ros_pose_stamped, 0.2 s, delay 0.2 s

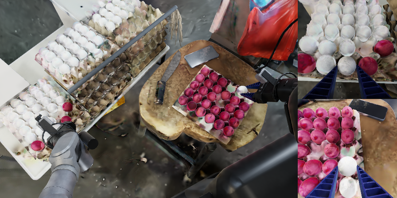R 291 -298 189, 60 30 -74, 45 -89 0, 42. L 504 505 150, 68 32 -66, 43 -90 0, 44. Camera 128 256 984, 36 -18 -91, -44 -90 0
right_pose: {position: {x: 0.2906, y: -0.2976, z: 0.1886}, orientation: {x: -0.909, y: -0.214, z: -0.349, w: 0.084}}
right_gripper: {position: 0.0415}
left_pose: {position: {x: 0.5043, y: 0.5051, z: 0.1498}, orientation: {x: -0.888, y: -0.200, z: -0.404, w: 0.091}}
left_gripper: {position: 0.0438}

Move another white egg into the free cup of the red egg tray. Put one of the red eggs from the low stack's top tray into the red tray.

right_pose: {position: {x: 0.3088, y: -0.2891, z: 0.2336}, orientation: {x: -0.908, y: -0.217, z: -0.349, w: 0.082}}
right_gripper: {position: 0.0357}
left_pose: {position: {x: 0.5129, y: 0.4902, z: 0.1901}, orientation: {x: -0.895, y: -0.197, z: -0.390, w: 0.084}}
left_gripper: {position: 0.0444}
